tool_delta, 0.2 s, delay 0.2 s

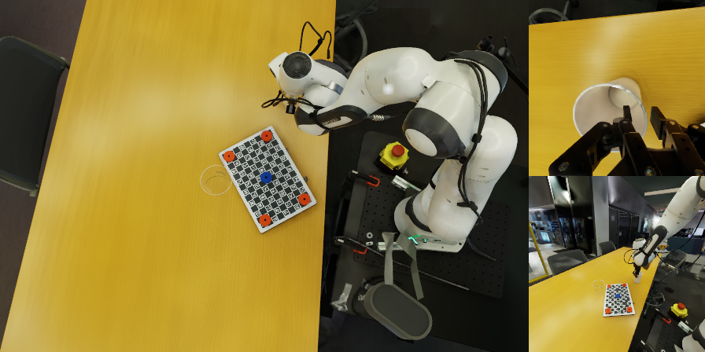R 95 1308 668, 5 97 24, -16 24 -96, 26. Camera 1404, 0 95 30, 100 0 0

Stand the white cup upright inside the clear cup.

R498501501499500500499
